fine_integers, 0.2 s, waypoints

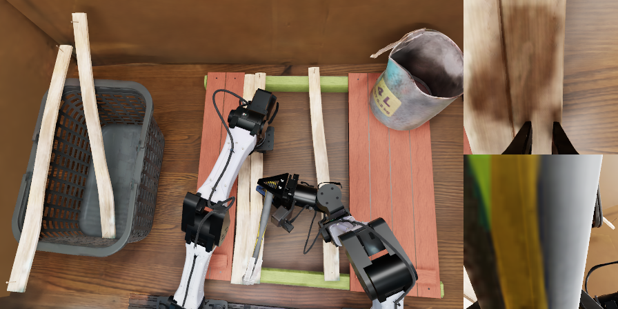R 337 61 135, 25 97 -2, 33 -7 94, 36. L 470 80 66, 8 -1 -100, -3 -100 0, 13. Camera 156 7 1128, 26 13 -96, 4 -99 -13
33683,6064,13528,-6412,-20997,-21542,3551,46995,7973,6564,31347,-542,1256,1309

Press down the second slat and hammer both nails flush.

33461,6021,13437,-820,-24755,-23852,0,47293,8079,5464,31428,-554,1322,1235
